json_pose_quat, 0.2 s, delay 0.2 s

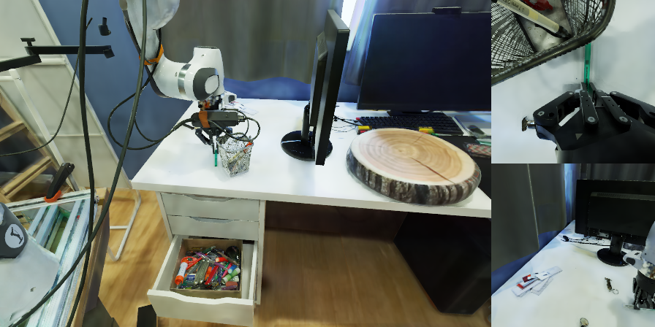R 424 446 16, 0 0 -100, -98 21 0, 10. Camera 311 -322 500, 23 78 -58, 96 -29 0
{"arm": {"position": [0.424, 0.446, 0.016], "rotation": [0.000, 0.627, -0.779, 0.001], "gripper": 0.010}}

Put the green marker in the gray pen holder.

{"arm": {"position": [0.423, 0.443, 0.067], "rotation": [-0.017, 0.573, -0.819, -0.010], "gripper": 0.000}}
